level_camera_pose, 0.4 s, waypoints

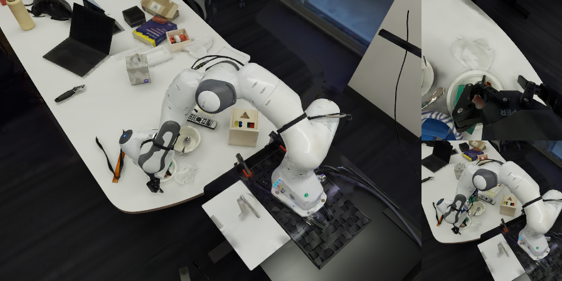R -206 1259 594, 36 92 -14, -33 -1 -94, 88. Camera 1274, 0 83 55, 100 0 0
R448815399536592486467499406088

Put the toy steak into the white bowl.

R447809399529594483460496409088
